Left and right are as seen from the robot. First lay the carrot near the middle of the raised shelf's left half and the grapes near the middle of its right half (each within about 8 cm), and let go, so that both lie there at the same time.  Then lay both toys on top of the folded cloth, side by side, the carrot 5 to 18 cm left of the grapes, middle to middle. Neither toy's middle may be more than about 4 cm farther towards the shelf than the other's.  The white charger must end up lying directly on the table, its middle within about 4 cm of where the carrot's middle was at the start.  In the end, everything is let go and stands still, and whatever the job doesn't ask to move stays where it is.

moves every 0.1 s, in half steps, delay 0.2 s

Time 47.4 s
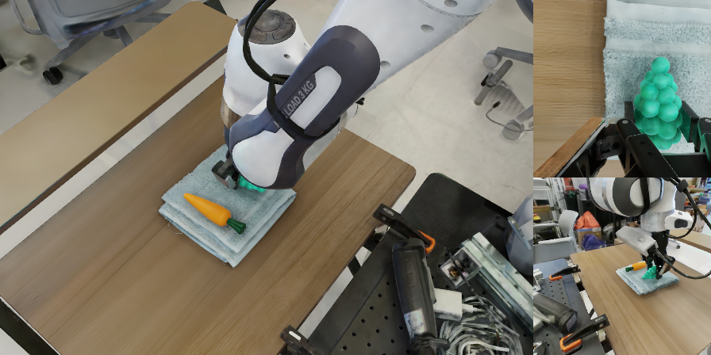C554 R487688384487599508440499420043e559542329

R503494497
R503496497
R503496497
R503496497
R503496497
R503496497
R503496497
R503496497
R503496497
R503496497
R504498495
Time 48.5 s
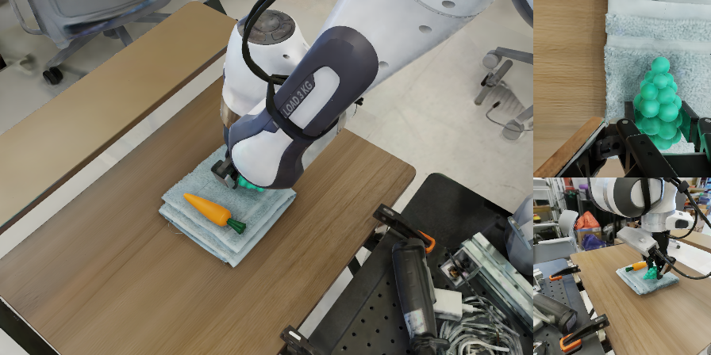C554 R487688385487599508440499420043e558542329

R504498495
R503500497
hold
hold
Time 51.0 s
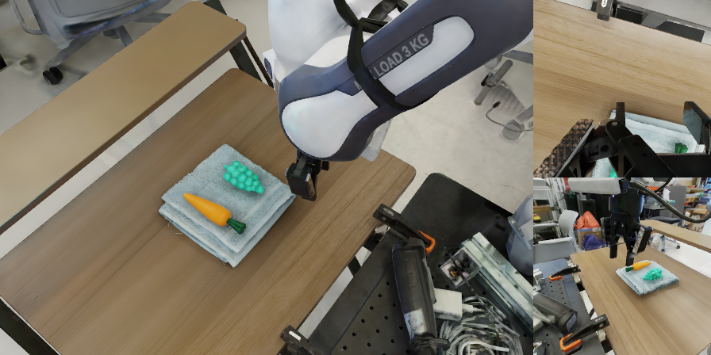C554 R520663362512599495463500407057e580521305

R641498397486470477500
R632504410488476482500
R622510422489482489500
R612516435491490496500
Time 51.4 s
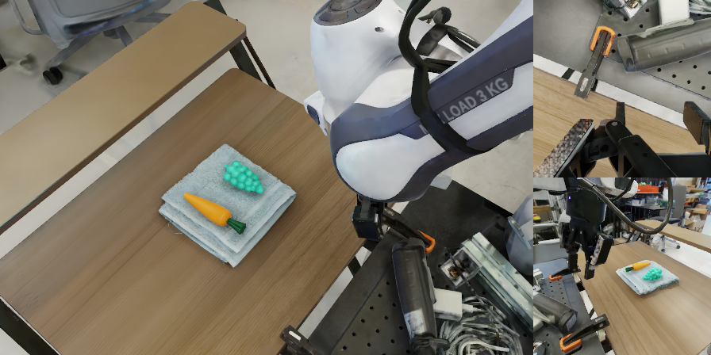C554 R542664345525596489475495403057e588518294

R608522446491494501500
R587520463493498506500
R567520476495500507500
R538510492499500506500
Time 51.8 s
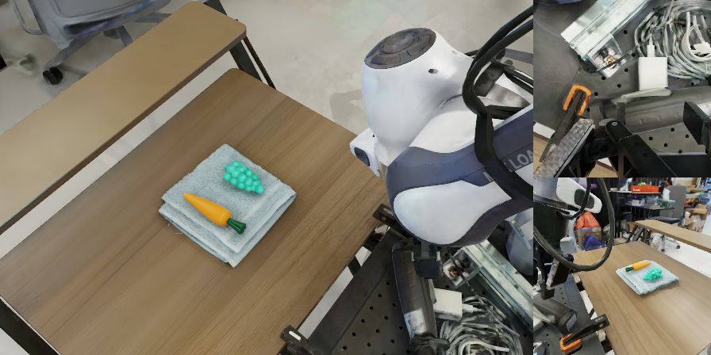C554 R559668333530594483480489403057e594517287

R516502504
R501498513
R496496516
R495496517
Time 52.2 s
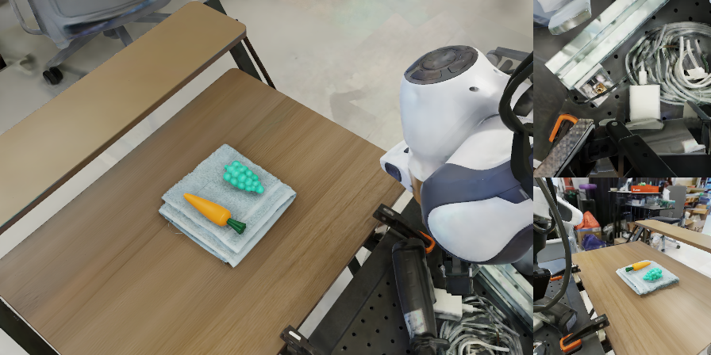C554 R566670329529594481480487403057e598517284

R496498516
R496498514
R498498510
R497498507
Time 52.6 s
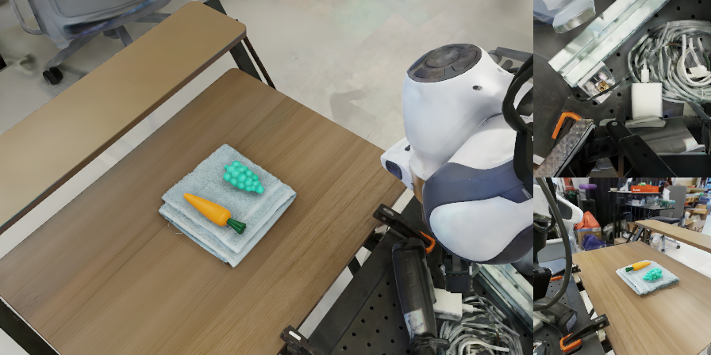C554 R566670330528594482480488403057e598517284

R498498506
R497498503
hold
hold
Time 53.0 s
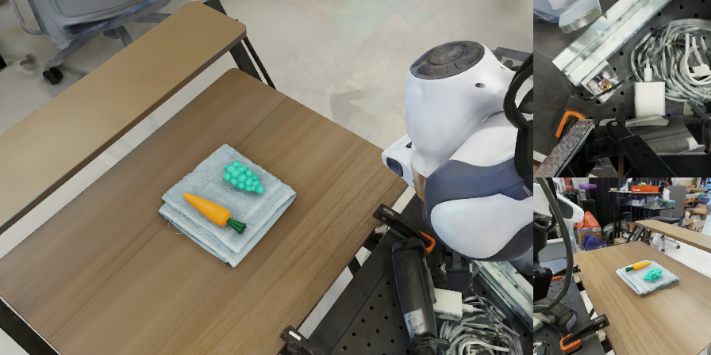C554 R566669331527595483480488403057e598517284

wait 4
R502520490
R505540483497498497500
R508558477
R510572472
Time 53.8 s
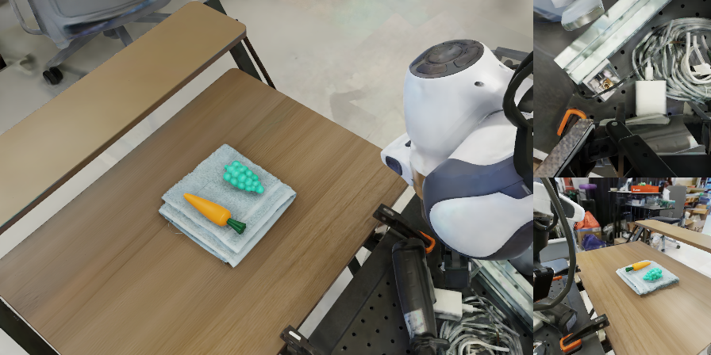C554 R566670331528595483481488403057e597517285

R514576473
R517576475
R516568478
R515562480
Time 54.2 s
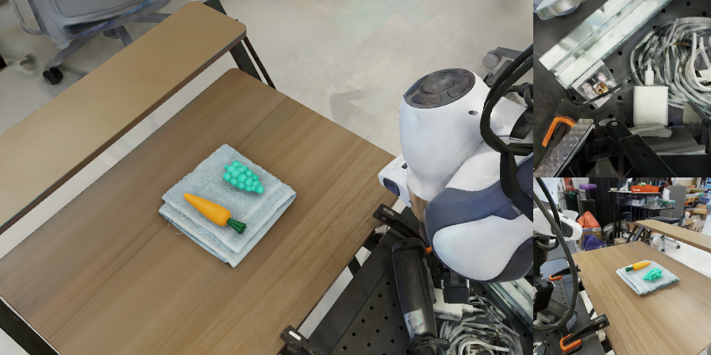C554 R567678329529594483483487402057e592517292

R514556482
R513552484
R510538487
R507524490
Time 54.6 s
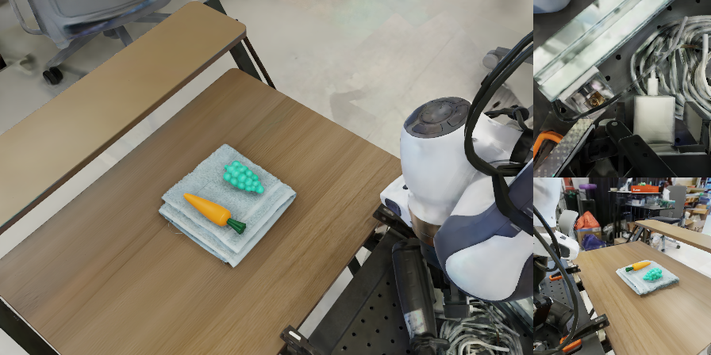C554 R569686327529594483484487402057e587519302

R502514494
R498508499
R499506502
R500506500
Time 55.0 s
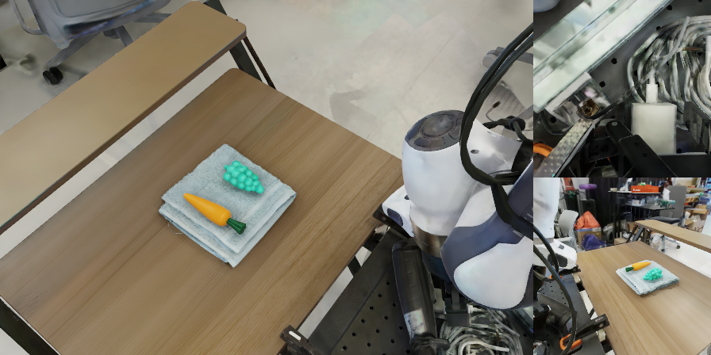C554 R570689326530594482483486402057e584521307

R501506498
R501504498
hold
hold
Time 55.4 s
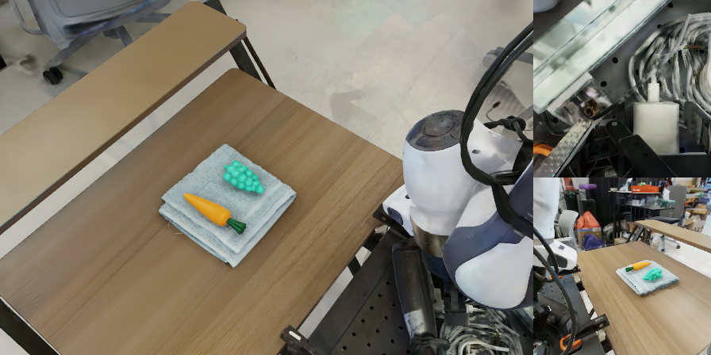C554 R570689326529594482482487403057e584521307

hold
hold
hold
R500500500498498499460
R500500500498498499460
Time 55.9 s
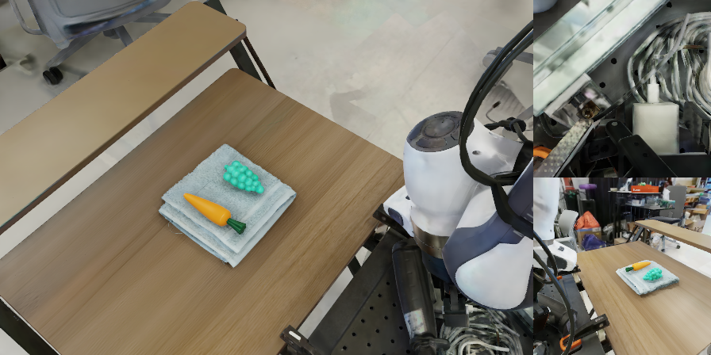C554 R570690326529594482481487403057e584521308

R500500500498498499460
R500500500498498499460
R500500500498498499460
R500500500498498499460
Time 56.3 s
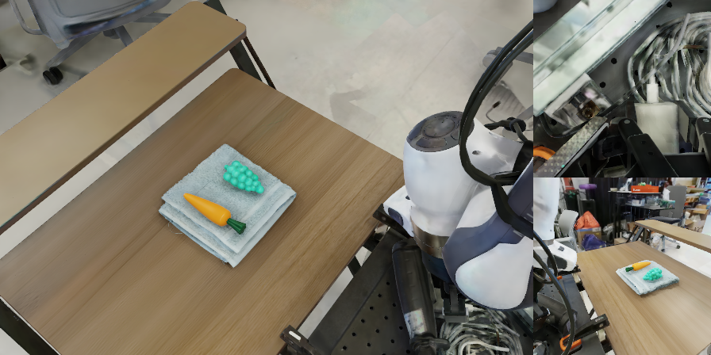C554 R570690326529594482481487403040e584521308

R500500500498498499460
hold
hold
hold
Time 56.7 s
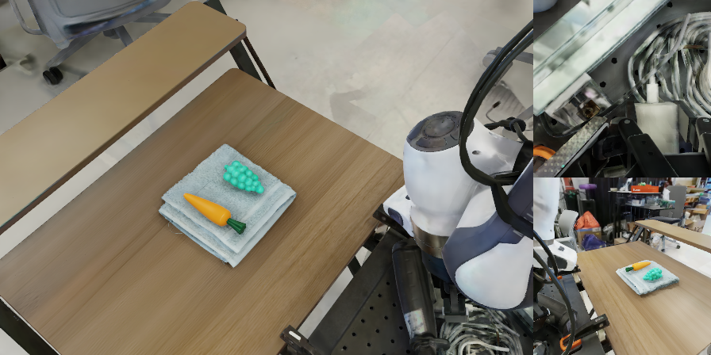C554 R570690326529594482481487403040e584521308

hold
R501496498496502494490
R502492496493502491490
R500488496492500488490
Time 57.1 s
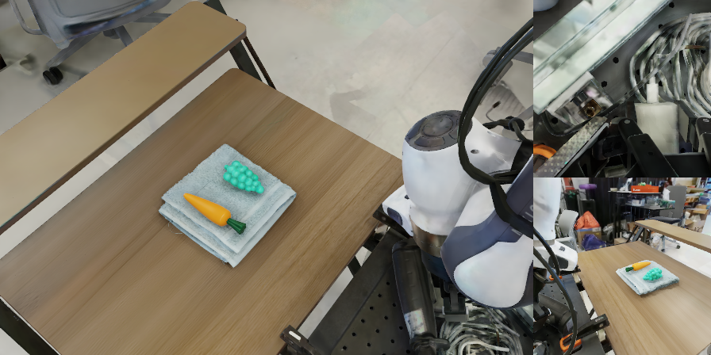C554 R570690326529594482482487403040e584521308

R498486495491500485490
R498484495489500485490
R498484495489500485490
R499484493489500485490
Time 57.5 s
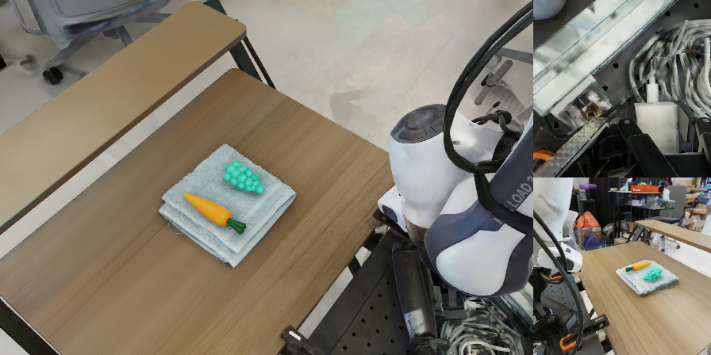C554 R571688326535591478481484403040e583521308

R501486494489500485490
R505484493492500488490
R508482492492502492490
R510470491
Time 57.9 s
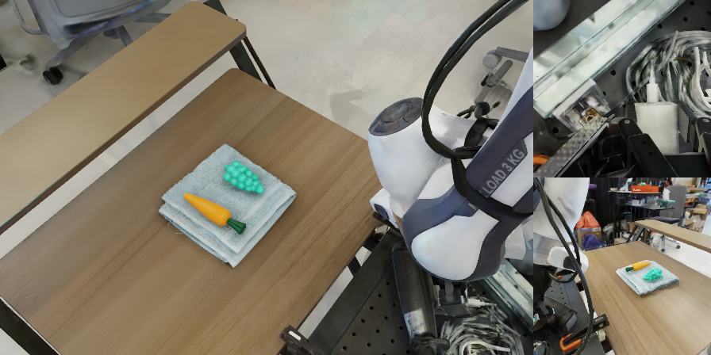C554 R572686326542586473479480404040e581522309

R512460492
R506434496504500506490
R500412500509500510490
R477392503514500513490
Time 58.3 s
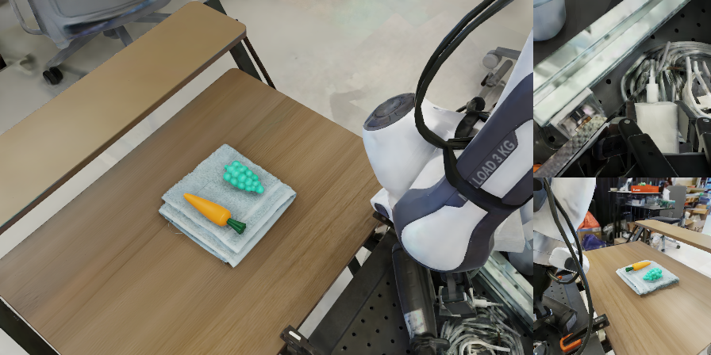C554 R574684325545584469478477405040e582521307

R457378504518498514490
R420388503519496512490
R394402503519496512490
R363430505513498510490
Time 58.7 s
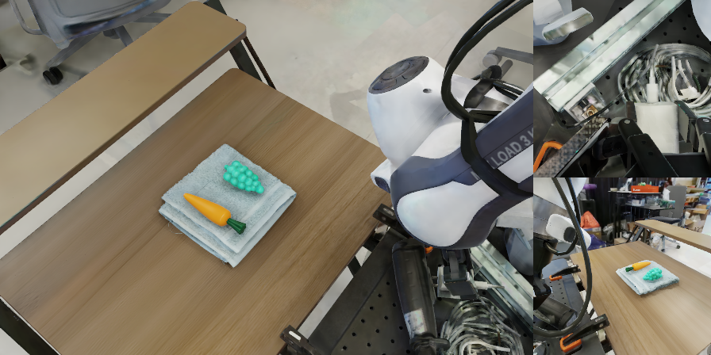C554 R569671327541587472479479405040e590518295

R344456510510500507490
R330476512506502502490
R323490512502504501490
R319502512500504500490
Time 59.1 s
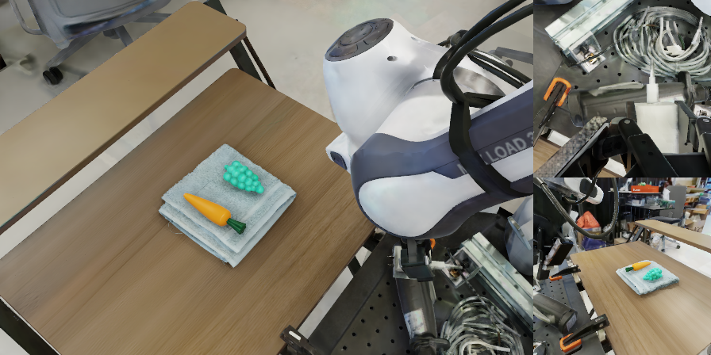C554 R549660329536591480484485402040e592517287

R316508513
R315514515498504499490
R315516517
R316522520500504500490
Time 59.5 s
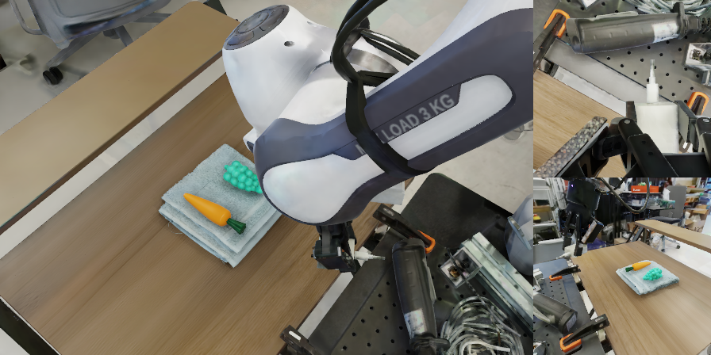C554 R523659331534592482485486402040e580520297

R317526522
R318534525503502499490
R318540525
R317548527504502500490
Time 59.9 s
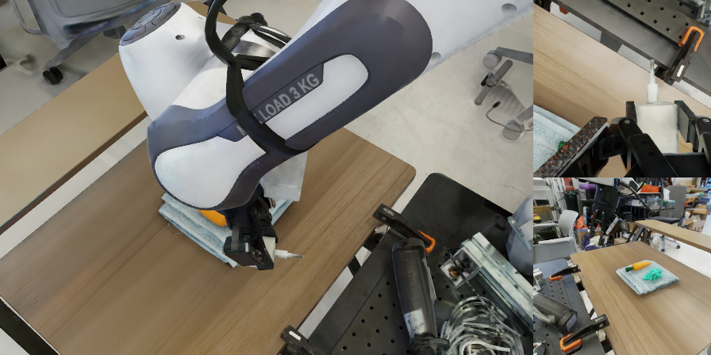C554 R497661333532593480485484402040e565528309

R317554527
R321562528504502500490
R321566528506502501490
R349582529507502499490
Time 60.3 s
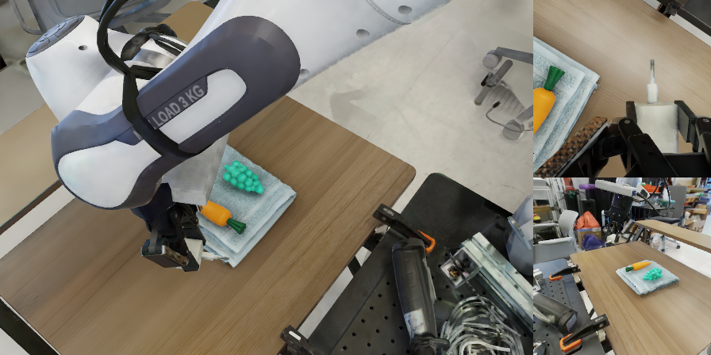C554 R471667335530593480486484402040e549542317

R374596527507502499490
R419600522507502499490
R451596518507502499490
R473574517507502499490
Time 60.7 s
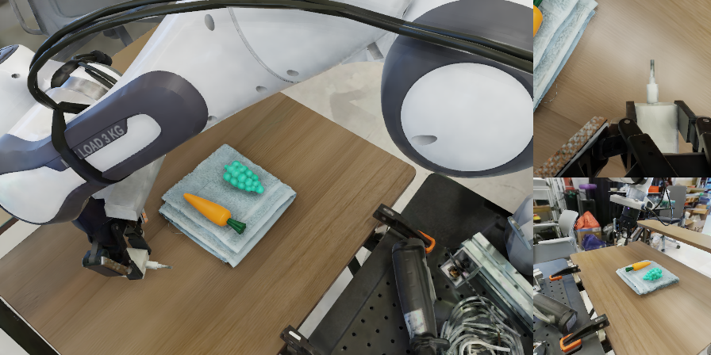C554 R451680337529594480487484402040e535560320

R480554516507502499490
R480526516508502501490
R479508513508502501490
R482498512510502502490
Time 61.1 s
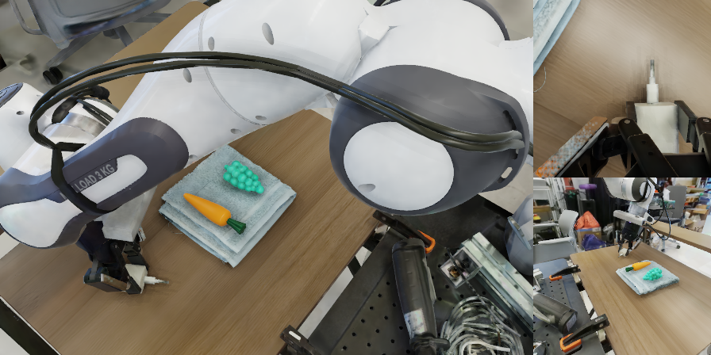C554 R449693337531593479486483402040e530572321

R487498510508502501490
R490498509508502501490
R492498509508502501490
R492498508508502501490
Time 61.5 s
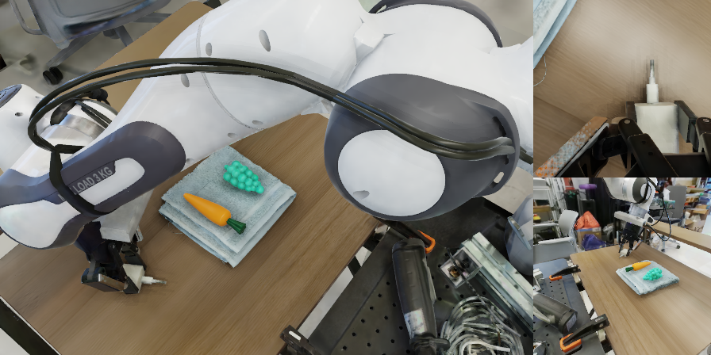C554 R448693338530593480486483402040e529574321

R494498504
R497498503
hold
hold
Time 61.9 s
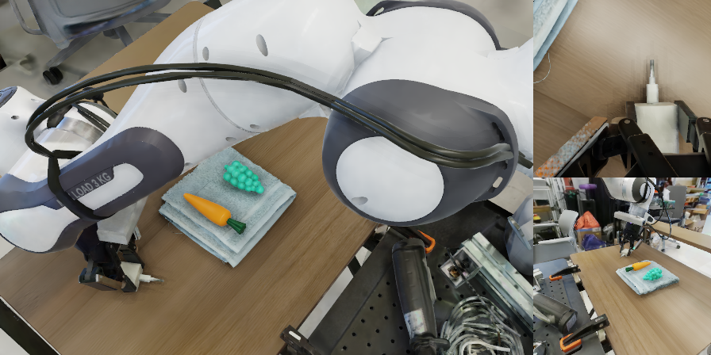C554 R447693339530594482486486402040e529574321

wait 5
R503498499
R503498499
R503498499
R503498499
R503498499
R503498499
R503498499
R503498499
R503498499
R503498499498498499540
R503498499498498499540
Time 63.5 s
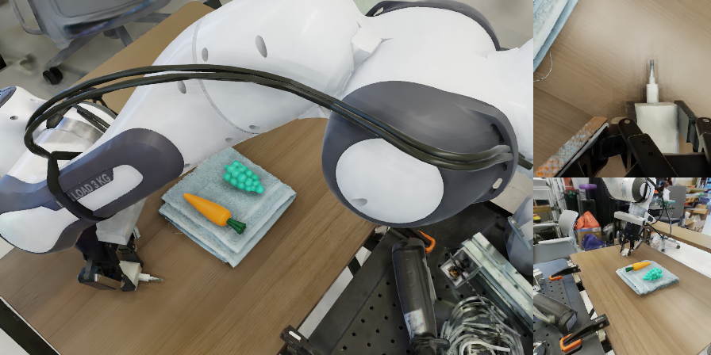C554 R446693339530594483485487402040e529574320

R501496498498498499540
R501496498498498499531
R500494500498498499521
R500492500498498499511
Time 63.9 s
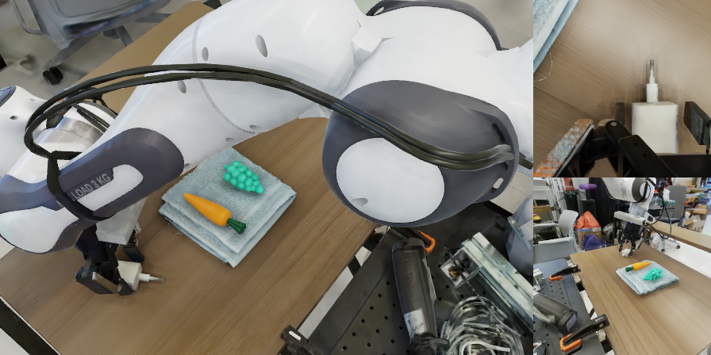C554 R446693339530594483485487402063e529573320

R495474502
R491456505
R494424499
R496402494
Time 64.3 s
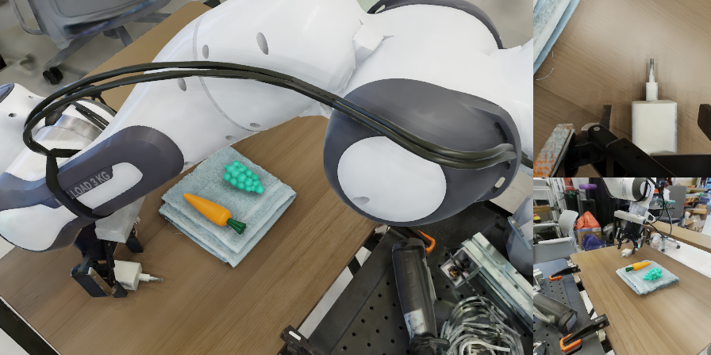C554 R446692340530594483486487402079e529572320

R507394483
R521396472
R527416466
R530436465
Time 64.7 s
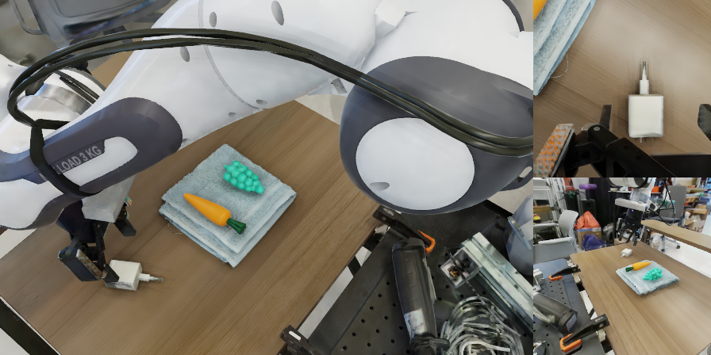C554 R445679340530594485487489402079e531566319

R525462472494504499500
R518484479494504499500
R510496482494504499500
R502502486494504499500
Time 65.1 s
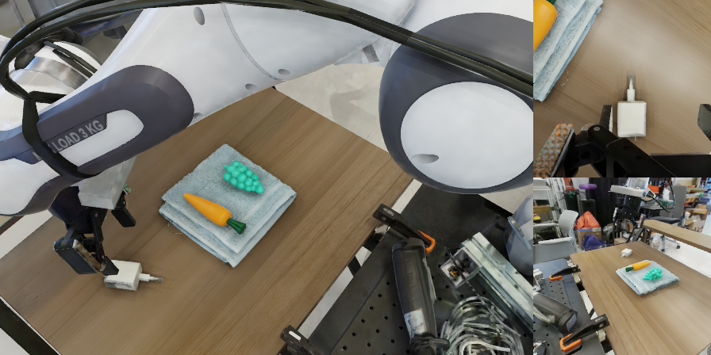C554 R449669338530594486488489401079e535558317

R497502486496504500500
R494502484495504502500
R494500489
R494500493
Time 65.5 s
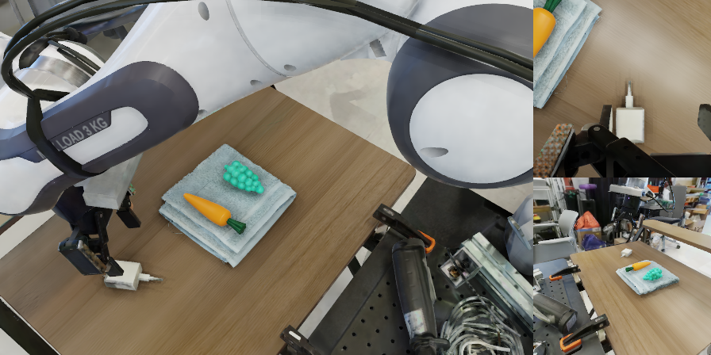C554 R450669337531594485487488402079e536557317

R494500498
R496502500
R496502500
hold
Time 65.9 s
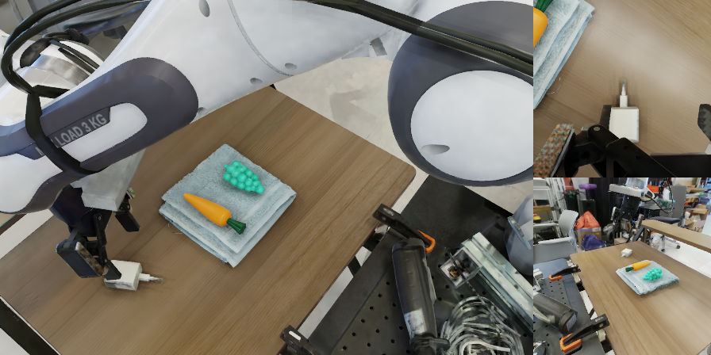C554 R450668336530594483486486402079e536557317

hold
hold
hold
hold
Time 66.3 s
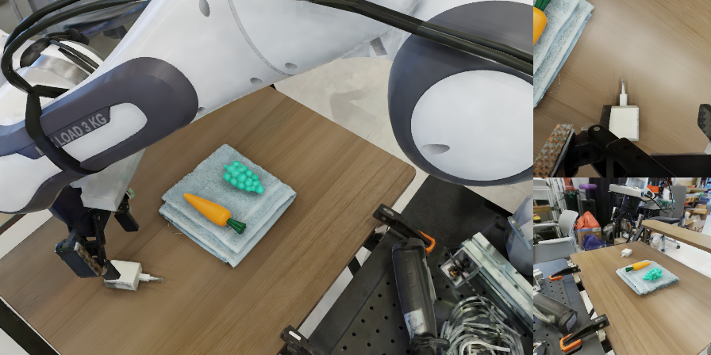C554 R449668336530594483486486402079e536557317

hold
hold
hold
hold
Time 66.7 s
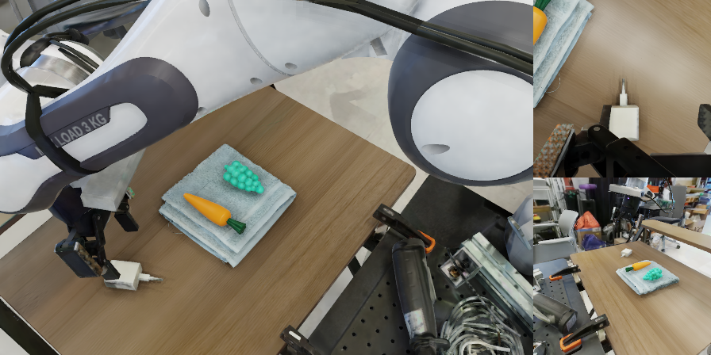C554 R449668336529594483486486402079e536557317

hold
hold
hold
hold
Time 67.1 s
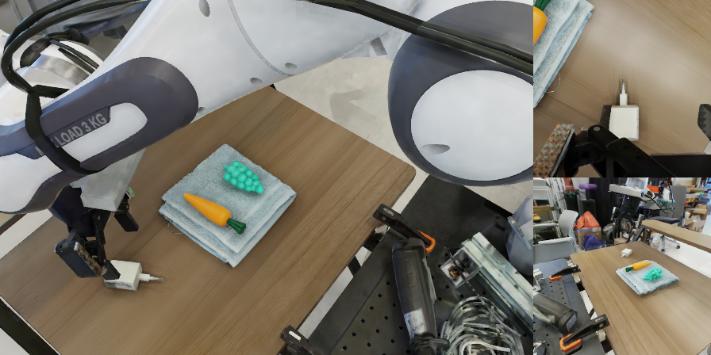C554 R449668336529594483486486402079e536557317

done
